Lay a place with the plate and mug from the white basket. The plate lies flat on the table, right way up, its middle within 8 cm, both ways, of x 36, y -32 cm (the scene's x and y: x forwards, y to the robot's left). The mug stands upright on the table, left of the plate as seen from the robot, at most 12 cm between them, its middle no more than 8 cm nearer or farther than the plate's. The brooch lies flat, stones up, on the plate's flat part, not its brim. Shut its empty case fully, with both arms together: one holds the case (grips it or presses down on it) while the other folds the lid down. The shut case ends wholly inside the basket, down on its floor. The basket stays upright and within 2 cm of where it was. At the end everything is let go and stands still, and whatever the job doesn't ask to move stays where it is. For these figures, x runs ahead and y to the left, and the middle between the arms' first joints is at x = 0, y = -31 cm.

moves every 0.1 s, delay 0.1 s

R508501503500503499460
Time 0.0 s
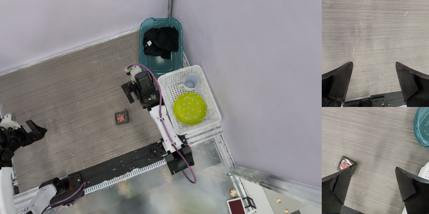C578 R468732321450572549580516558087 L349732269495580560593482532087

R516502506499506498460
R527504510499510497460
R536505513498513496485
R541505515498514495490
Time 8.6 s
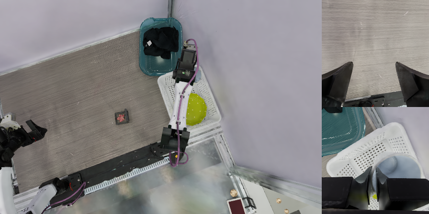C578 R532730343517583554598493480007 L349732269495580560593482532087

R501501502
R501501503
R500501503
R500501502
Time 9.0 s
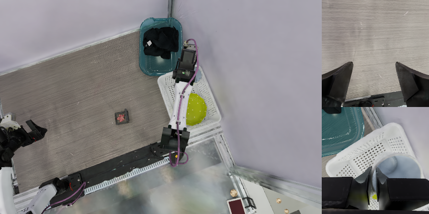C578 R532730343518582554597493479007 L349732269495580560593482532087

R500502501
R500502500
R500502500
R500503500
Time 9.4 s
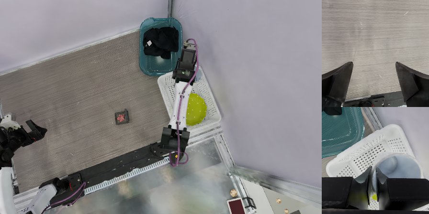C578 R532730344518582555598493479007 L349732269495580560593482532087

R500503500
R492503497499497500494 L500498493
R485503494499494500494 L500495486
R472503489499490500494 L501493479
R462503484499487501494 L501490474
R457502479499485501494 L502490473
R455502478499484500494 L503491473
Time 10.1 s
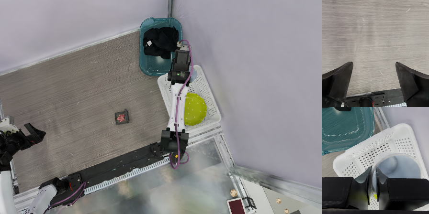C578 R524730342513581557599493487007 L348731265493580560593483534087

R455504477498483500494 L504493473
R455507476497483500494 L505494473
R456508476496483500494 L505493473500503499500
R458509475496483500494 L506493473500503499500
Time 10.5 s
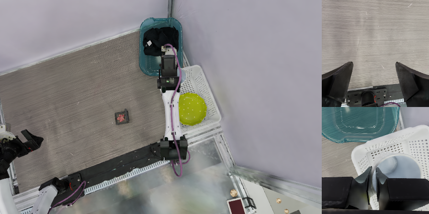C578 R510728338504580560600493503007 L348728257492579560592483534087

R458508474495483500494 L506493474500503499500
R459509473495484499494 L506492474500503498500
R458509473495484499494 L506491475500503498500
R459511472495484499494 L506490475501504499500
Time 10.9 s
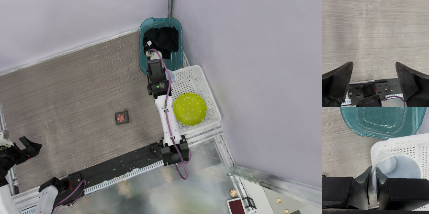C578 R495727334493579560598493520007 L348727250492580559592483535087

R462511472495485499494 L507487477502504499500
R464511473495486498494 L507484477503504500500
R464510474495486498494 L506485485503504500500
R463510474495487498494 L506488492503505500500
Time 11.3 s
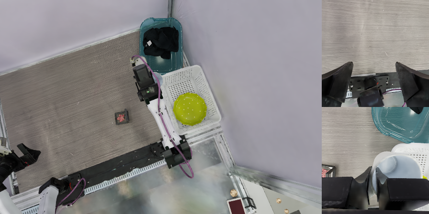C578 R481728328482580558592493538007 L348726242493581558591482536087

R464510475495487498494 L506491498503505500500
R464510477496487497494 L505492501503504500500
R464510479496487497494 L503491502504503500500
R463510481496487497494 L503491502504502500500
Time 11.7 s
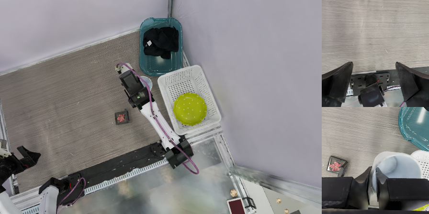C578 R467728321473580554585493553007 L349725241494581558592482534087

R462508483496487497494 L502492502503502501500
R461503485498488498494 L502494501
R459500486499487499494 L501497500
R459500486499487499494
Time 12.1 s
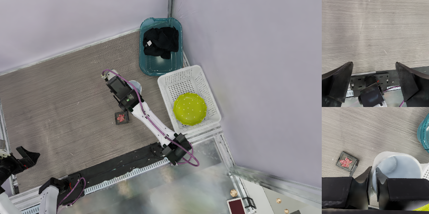C578 R454730315466582547575493566007 L350723241495580560593482532087

R459501487499487499494
R458501487499486499494
R457502487500486499494
R456502486500485500494
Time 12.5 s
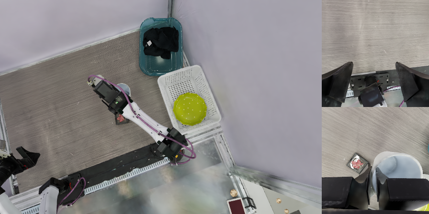C578 R441730310461582541565493576007 L350723241495580560593482532087

R455503486500484500494
R455504486500483500494
R454506486500482500494
R453507484499482500494
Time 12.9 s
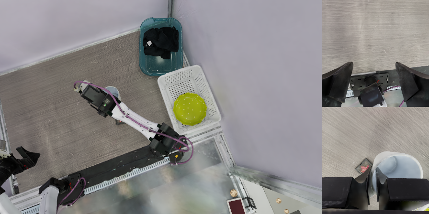C578 R428731306456582536554492584007 L350723241495580560593482532087

R453509483499482500494
R453510483499482501494
R454512483499481501494
R455513483499481501494
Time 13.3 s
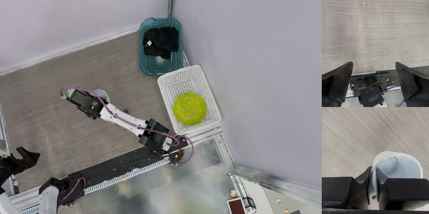C578 R415734301452583529541492591007 L350723241495580560593482532087

R454513483499481501494
R454514482499481501494
R454514482499481501494
R455514481499481501494
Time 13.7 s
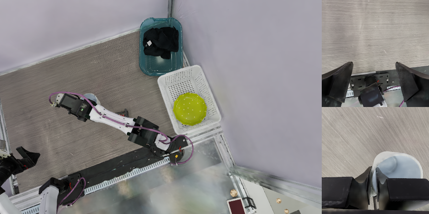C578 R402739297448583521527492596007 L350723241495580560593482532087

R455514481499481501494
R456514481499481501494
R456514481499480501494
R458515480498480500494
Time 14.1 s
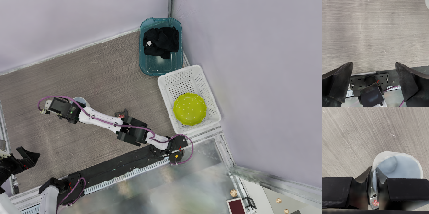C578 R388744293445582514512492599007 L350723241495580560593482532087

R460516479498480500494
R465518478498481498494
R479515481497484497494
R484516482497486496494
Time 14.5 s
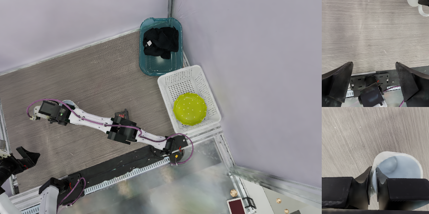C578 R373748289441581506498491600007 L350723241495580560593482532087

R490517484497488496494
R491515487497489497494
R494518487497490497494
R498518488497492497494
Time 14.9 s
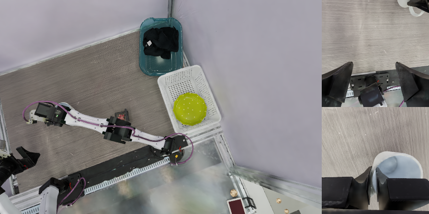C578 R368752287442581502490491599007 L350723241495580560593482532087

R499516489497493498494
R500511491497494498494
R500512492497494499494
R500515492497494499494
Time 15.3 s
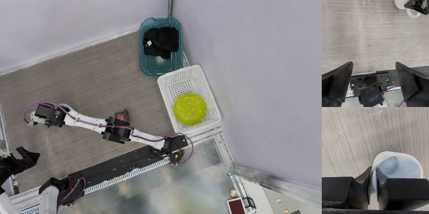C578 R367754286443582500488491599007 L350723241495580560593482532087

R500517492497495499494
R500520492497495499494
R501519492497495498494
R501514492497495499494
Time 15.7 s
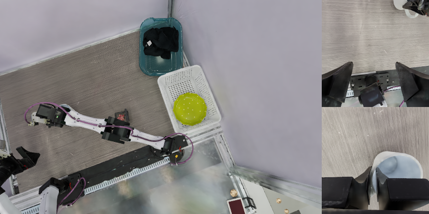C578 R367757286443582500487491599007 L350723241495580560593482532087

R500510493497495499494
R501510492497495499494
R502510492497495499494
R502510492497495499494
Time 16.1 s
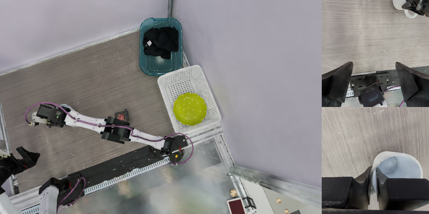C578 R367757286442582500487491599007 L350723241495580560593482532087

R502510492497495498494
R503507493497496498494
R502504495498497499494
R502504497
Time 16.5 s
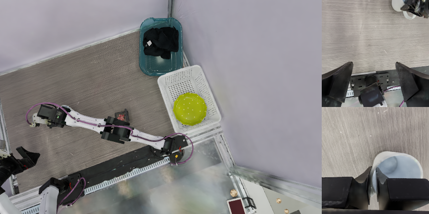C578 R367759285443582497484493599007 L350723241495580560593482532087

R502504498
R503505499
R503504500
R503504500
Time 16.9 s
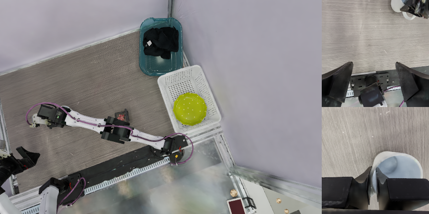C578 R367759284443582495483494598007 L350723241495580560593482532087

R501502500
hold
hold
hold
hold
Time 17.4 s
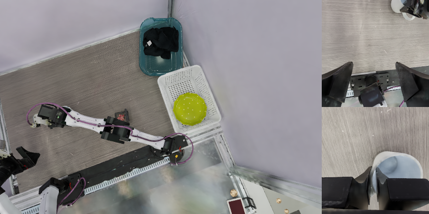C578 R367760284443582495483494598007 L350723241495580560593482532087

hold
hold
hold
R500498501500501500528
R499498501500501500528
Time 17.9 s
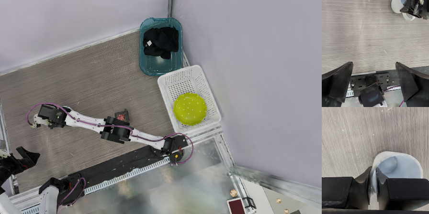C578 R368760284444583495483494598008 L350723241495580560593482532087

R499498501500501501524
hold
hold
R502502501
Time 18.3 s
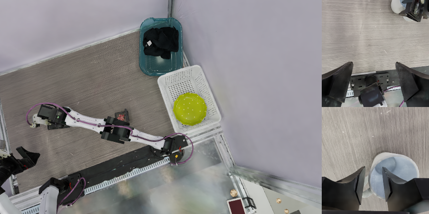C578 R367759284443582495483494598034 L350723241495580560593482532087

R503502500
R509493501
R516484501
R524470502
R528453504
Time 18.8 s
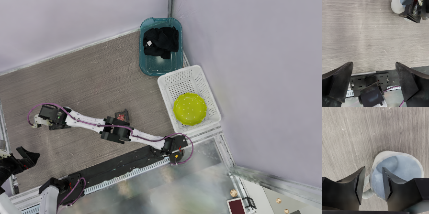C578 R369761283444583495483495598034 L350723241495580560593482532087

R534447508501503501489
R539452508501505500489
R547469514500512496492
R552483518499517493500
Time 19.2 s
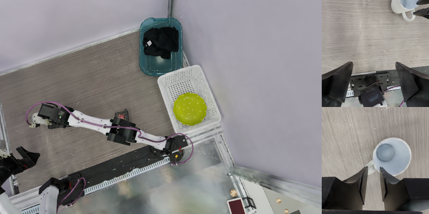C578 R375746283441581496484493598023 L350723241495580560593482532087

R554491520499522492500
R554492521499524492500
R554489521499525493500
R552486521500526494500
